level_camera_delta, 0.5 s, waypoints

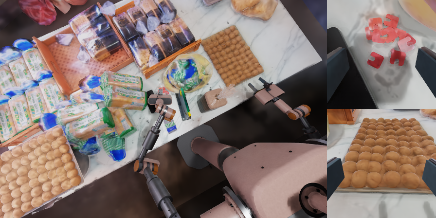R 624 917 312, -43 39 82, 89 0 46, 78. L -15 976 237, 3 89 45, 100 -2 -2, 65. Camera 1048, 0 99 14, 100 0 0

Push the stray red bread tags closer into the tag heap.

R501503499500500500499 L497538521507527500485
